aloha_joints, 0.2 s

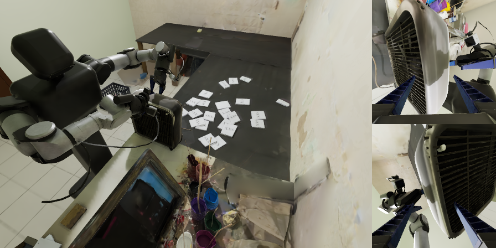R joints -98 -35 75 -96 -113 25 -9, 315 247 368, 0 88 -48, -24 -47 -85, 103. L joints 3 78 29 -93 129 95 79, 300 325 360, 19 -76 -62, 2 -63 78, 103. Camera 845 -381 969, -31 64 -70, 90 43 -1
[0.044, 1.354, 0.500, -1.616, 2.252, 1.655, 1.377, 1.00, -1.706, -0.612, 1.314, -1.682, -1.979, 0.431, -0.158, 1.00]

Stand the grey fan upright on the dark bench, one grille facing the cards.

[0.034, 1.394, 0.466, -1.531, 2.310, 1.679, 1.450, 1.00, -1.756, -0.554, 1.324, -1.639, -1.961, 0.386, -0.111, 1.00]
